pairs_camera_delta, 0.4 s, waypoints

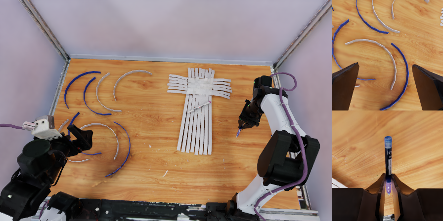R 335 66 844, 7 35 93, 86 46 -24, 9. L -308 85 669, 0 -62 79, 95 -25 -20, 87. Camera 855, 0 -41 -91

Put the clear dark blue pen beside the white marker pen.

R: position x=+101 y=+5 z=-11 rotation rx=+4.2 ry=-10.9 rz=-23.5 grip=-9 | L: position x=+0 y=+0 z=+0
